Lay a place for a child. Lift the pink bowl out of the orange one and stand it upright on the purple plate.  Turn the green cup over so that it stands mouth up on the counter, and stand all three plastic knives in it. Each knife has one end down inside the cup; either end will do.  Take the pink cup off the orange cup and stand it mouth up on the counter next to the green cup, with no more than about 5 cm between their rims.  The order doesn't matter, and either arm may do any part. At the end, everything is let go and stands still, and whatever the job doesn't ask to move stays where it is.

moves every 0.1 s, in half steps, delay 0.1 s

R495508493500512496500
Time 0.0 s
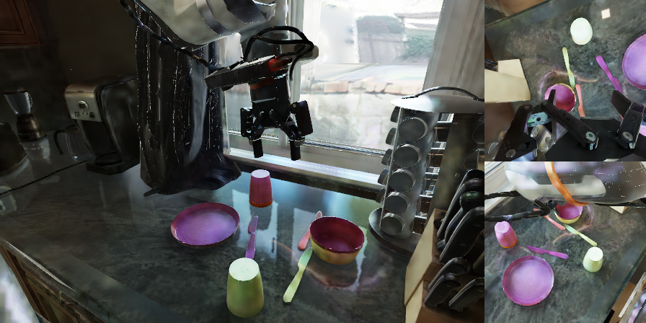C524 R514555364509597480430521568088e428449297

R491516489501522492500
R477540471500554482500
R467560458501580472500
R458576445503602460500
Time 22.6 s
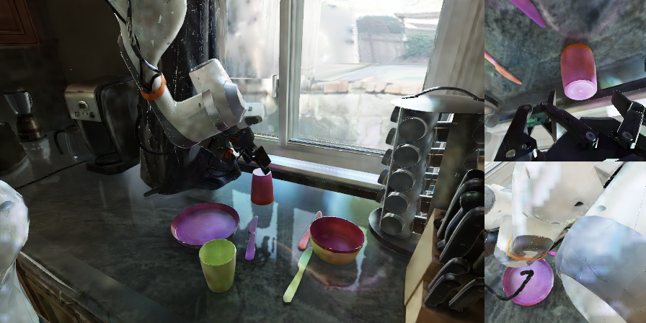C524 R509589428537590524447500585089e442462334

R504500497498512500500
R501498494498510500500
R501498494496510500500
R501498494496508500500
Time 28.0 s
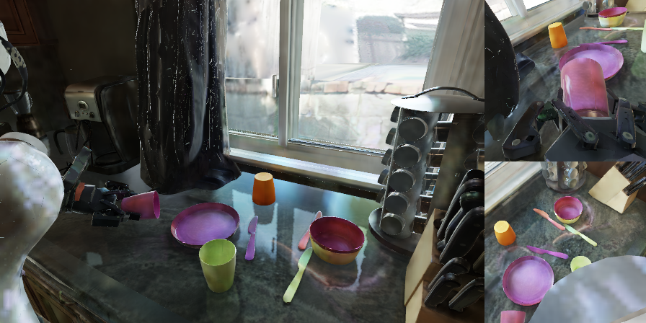C524 R427599395589538525519518404067e403465338

R491552495470498482490
R502534496481502488490
R504510497489502493490
R500502496490502497490
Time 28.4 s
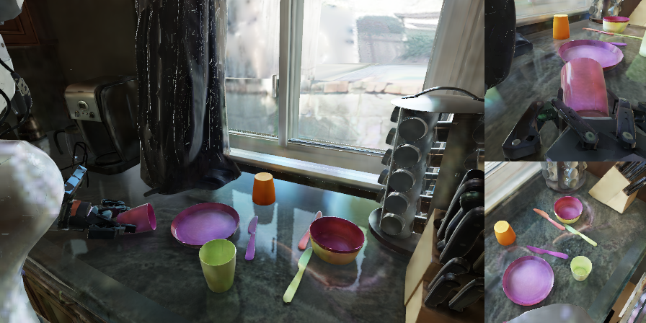C524 R424608394591534524524503403067e397474347

R501500494492502499522
R501500494492502499522
R499502494489502507522
R499502494488502517514
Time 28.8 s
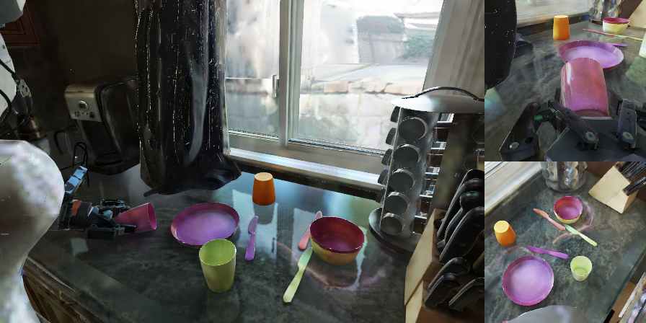C524 R424608395591533524524503403079e397474347

R499504494483502542505
R503498492478502564500
R510486487474502585500
R512474481472500599500
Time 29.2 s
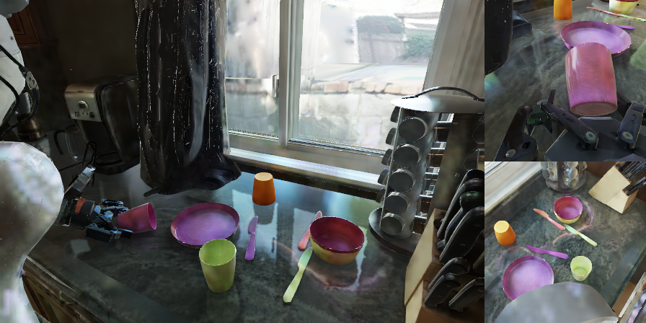C524 R422613396583553520524500403089e403470345

R513466477474500604500
R511466473478498600500
R505470472481498588500
R499478474485496579500
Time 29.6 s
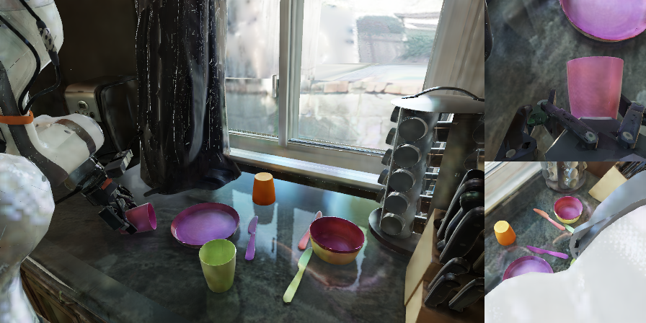C524 R423613396545589508522498402089e419459332

R493484477488496569500
R492488481490494563500
R492488483491494561500
R494488483491494561500
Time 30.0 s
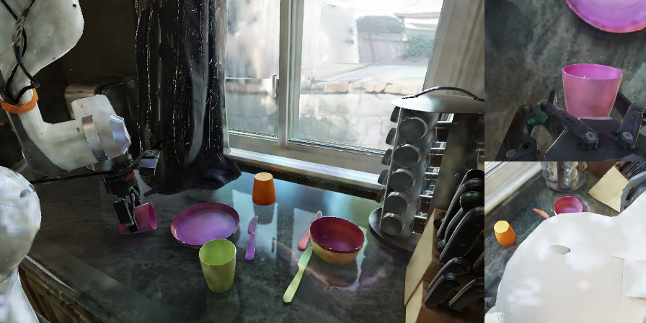C524 R422612395510600499521497402089e426456327

R498488486490494563500
R498490484490494567500
R497490492491494557500
R494492501492494547500
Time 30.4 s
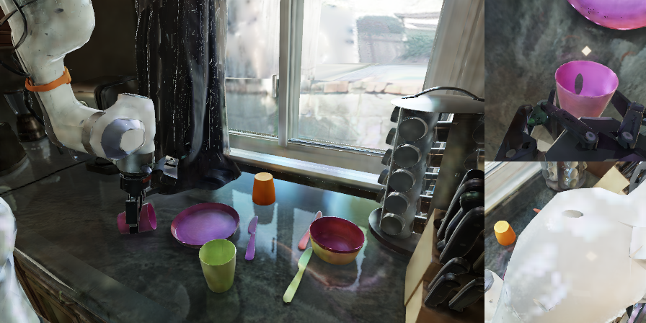C524 R422611393480598494521498402089e430456326

R489496505496494530500
R484498502498494520500
R482498500499494512500
R484494498499494508500
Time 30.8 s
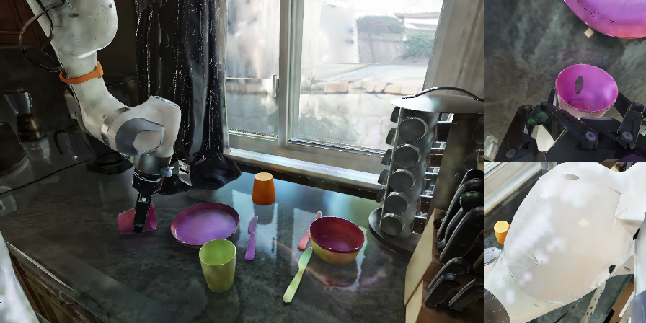C524 R423611393466594492522499402089e435458328

R488492497499496506460
R492492497501496506460
R496494498502498504460
R500494496500498502460
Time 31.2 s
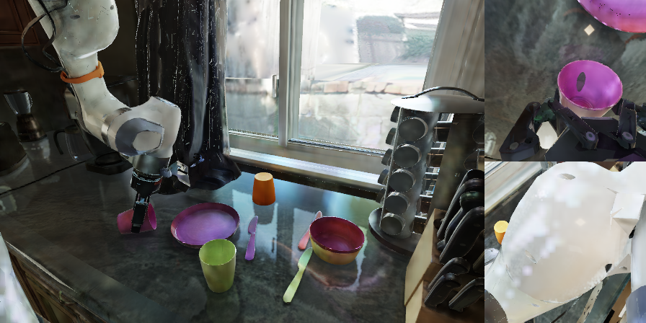C524 R421611393464593491524500403072e435458329

R500496496500500502460
R500496498500500500460
R500496500500500500460
hold
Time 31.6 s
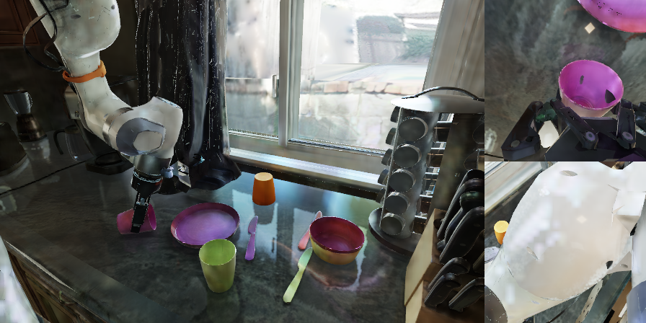C524 R421611393463592491524500403070e436458328

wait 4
R501486494
R501472488
R509452479495504491490
R518438470490508485490
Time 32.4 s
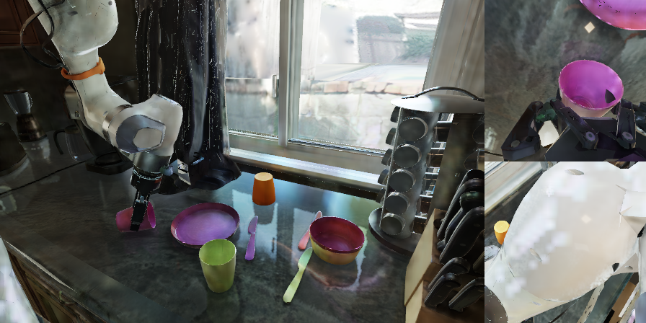C524 R421609393463592490524500403070e434457327

R542438451476520465490
R564442433462530445490
R582452421456540426490
R568466436467534438490
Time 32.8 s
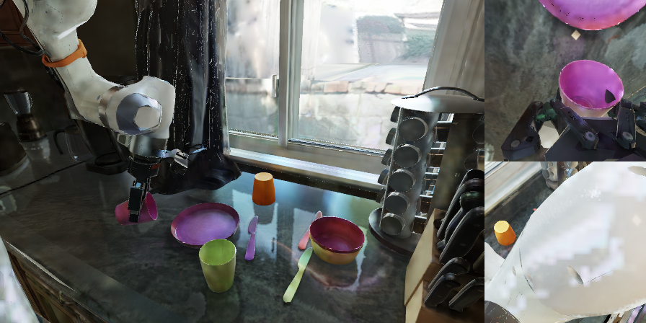C524 R427600388476595480516484403070e429453319

R570470436468538428490
R550482452478528445490
R563486445478534431490
R549492462485526444490
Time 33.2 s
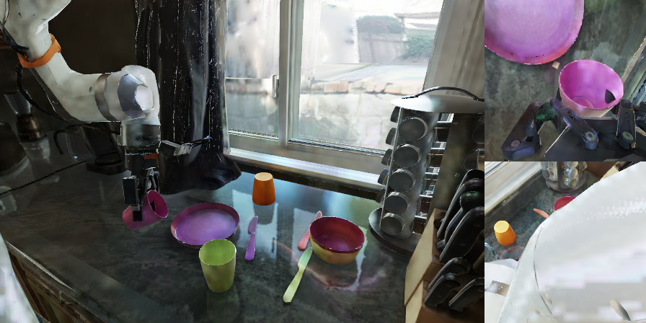C524 R437595378502594466492466406070e425451314

R566492449481532423490
R575498442485534410490
R562504457491528422490
R566516453493530410490
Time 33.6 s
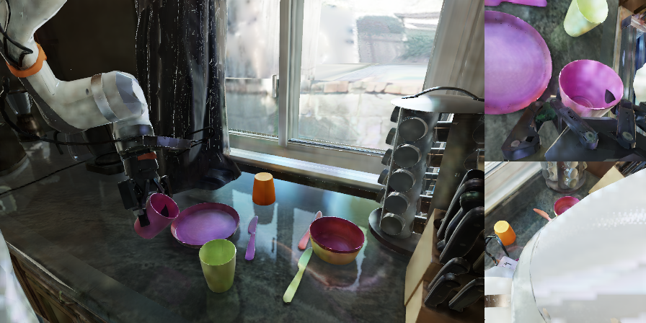C524 R448592368529583453464464414070e425452315

R568526450497528407490
R577536443500526397490
R559556461504516416490
R543570477506510436490
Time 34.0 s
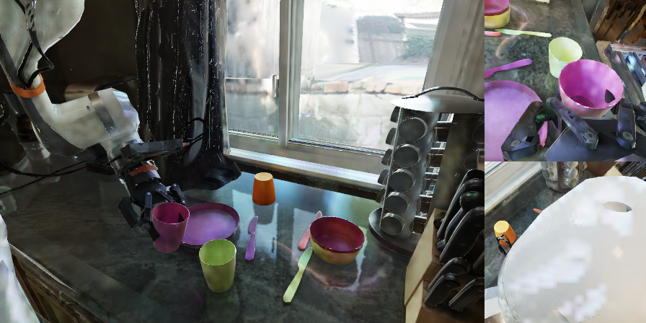C524 R460592357556561444440484422070e428455323

R523578497504504462490
R511578509505502478490
R502564514505500489490
R500548516505498493490
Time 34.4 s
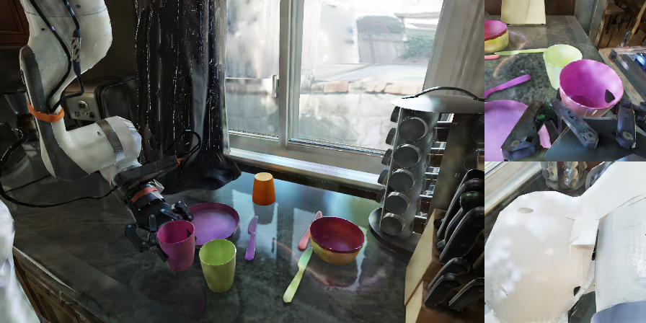C524 R464600353565549442435496424070e434461335

R498534516505498495490
R498524516505496495490
R498520516505496495490
R498518514503496494490
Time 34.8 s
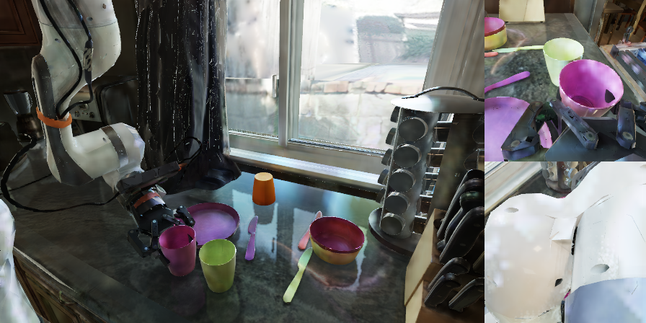C524 R464603354565549442434497425070e435464339

R499518512502496496519
R499518510502496496519
R497518508502496496519
R497514506502498498512
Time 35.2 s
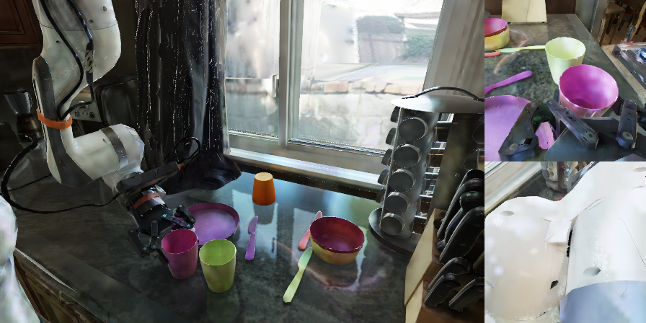C524 R464604355566548443435498424082e435465340

R498510504
R500506502
hold
hold
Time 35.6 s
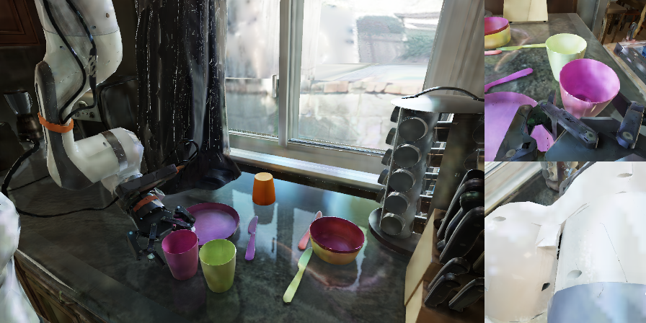C524 R464605355567547443436499423089e435466342

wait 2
R488484501
R478470499
R467434508506502503500
R458402513510504503500
R490382517527512507500
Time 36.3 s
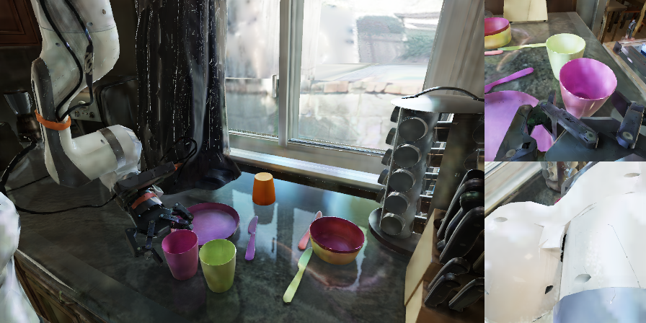C524 R462603357567549444435501424089e434464339

R527372513545518511500
R575386511568532520500
R610402507585544528500
R632440504594558535500
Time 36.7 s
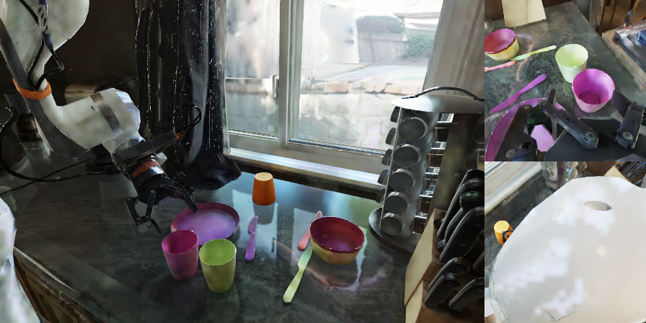C524 R465589364557565450426515434089e428454321

R634472506596564540500
R628524509589570545460
R619564516581574548460
R601596518563566548460
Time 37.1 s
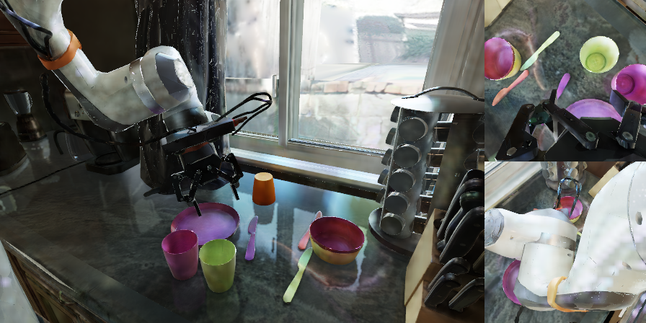C524 R486585368527593476406521475080e426450303

R586614518549556544460
R560618517530538532469
R542614519516522520480
R522596517507508511490
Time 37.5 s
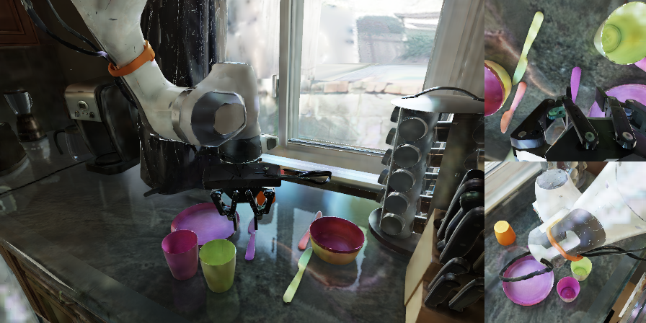C524 R498599369503600497400503507039e438452310

R510578513503502506500
R507560509
R505546509
R503534506
